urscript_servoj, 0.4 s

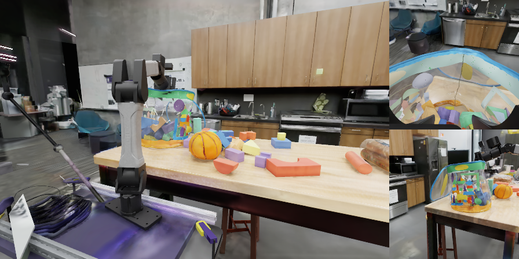R joints 28 97 106 -32 3 2, 436 228 240, 84 39 -38, 42 -91 -1, 61. Camera -331 -460 270, 82 55 -19, 55 -83 -1
servoj([0.4969, 1.6908, 1.8459, -0.5502, 0.0523, 0.0285])
rq_move(45)

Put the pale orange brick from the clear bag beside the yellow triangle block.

servoj([0.4987, 1.6705, 1.8247, -0.5567, 0.0536, 0.0280])
rq_move(46)
